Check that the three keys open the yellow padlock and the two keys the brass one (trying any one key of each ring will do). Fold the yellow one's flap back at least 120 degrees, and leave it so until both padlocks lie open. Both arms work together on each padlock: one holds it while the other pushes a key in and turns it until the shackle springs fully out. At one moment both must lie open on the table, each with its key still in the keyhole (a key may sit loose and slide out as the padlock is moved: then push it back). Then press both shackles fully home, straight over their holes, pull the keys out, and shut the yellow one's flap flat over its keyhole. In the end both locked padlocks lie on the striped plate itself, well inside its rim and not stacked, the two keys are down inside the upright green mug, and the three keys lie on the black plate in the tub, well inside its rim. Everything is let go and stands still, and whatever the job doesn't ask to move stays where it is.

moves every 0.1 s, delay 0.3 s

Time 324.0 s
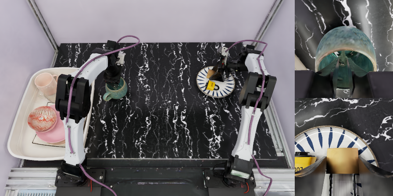C560 R580734422417547530537506593057 L456727403508596526596500471019

R501503499 L500497495
R502503500 L500496498
R502503500 L501497499
R501503500
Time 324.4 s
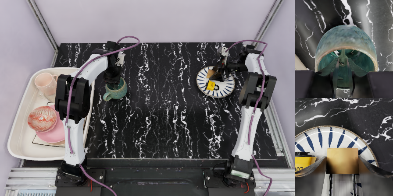C560 R580734422417547530537506593057 L456727402508596526596500471019

R501502500 L501502499
R501502500 L501502499
R501502500
R501502500
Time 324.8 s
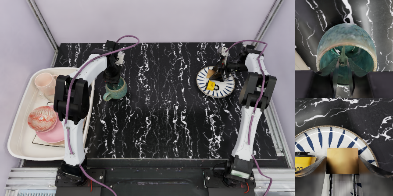C560 R580734422417547530537506593057 L455725402508596527596500472019

R501502500
R501502500
hold
hold
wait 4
